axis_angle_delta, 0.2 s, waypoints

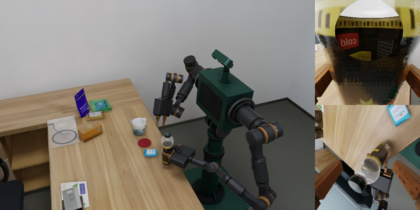R 402 -11 275, 32 39 -86, -76 -44 -48, 61. L 390 78 139, 57 -82 -5, -82 -57 1, 67. Base. Head 0 48. Camera 910 1210 1314, -31 -77 -56, -93 37 0

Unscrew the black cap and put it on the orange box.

right position: -1.7 2.0 1.2; rotation: 0.56 0.80 -0.23 4.2; gripper: 6.2
left gripper: 2.6
base: 0.0 0.0 0.0
head: 0.0 -0.1
